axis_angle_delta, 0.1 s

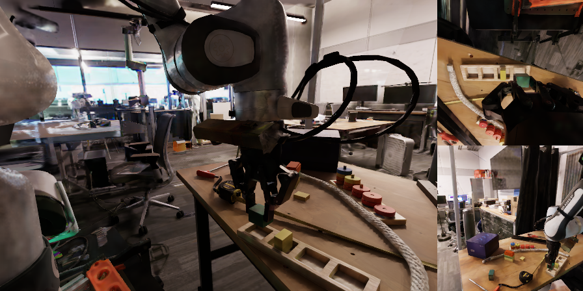R 362 -70 52, 0 1 -100, -4 100 1, 33. Camera 71 -308 258, 62 75 -21, 77 -64 -3

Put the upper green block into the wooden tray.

position: -0.6 -0.3 -0.2; rotation: -0.73 -0.55 -0.41 0.5; gripper: 0.0
